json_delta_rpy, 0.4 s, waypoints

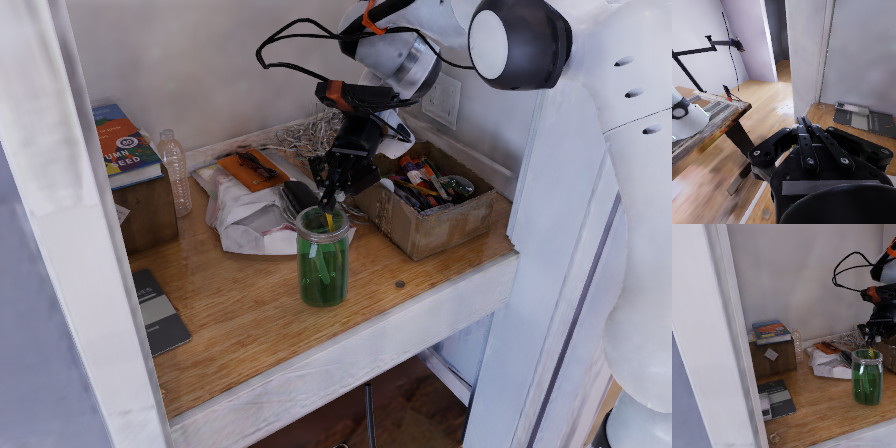R 540 56 214, -47 81 -35, 88 46 -12, 6. Camera -81 509 756, 64 -48 -60, -60 -80 0

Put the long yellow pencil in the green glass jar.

{"arm": {"position": {"x": 7.6, "y": -3.2, "z": -20.0}, "rotation": {"roll": 0.9, "pitch": -2.2, "yaw": -0.8}, "grip": 0.00}}
